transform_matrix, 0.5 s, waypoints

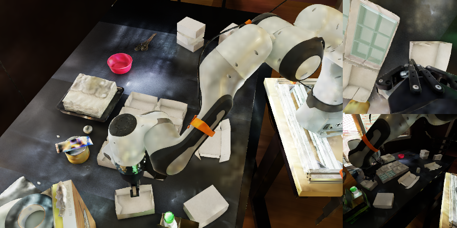R 693 287 33, -1 0 -100, -14 99 0, 2. Camera 580 717 916, -1 -65 -76, -100 1 0
matrix: -0.990 -0.143 -0.006 0.693 -0.143 0.990 0.000 0.287 0.006 0.001 -1.000 0.033; gripper: 0.002

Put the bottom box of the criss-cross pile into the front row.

matrix: -0.990 -0.140 -0.003 0.687 -0.140 0.990 0.001 0.264 0.003 0.001 -1.000 0.098; gripper: 0.000
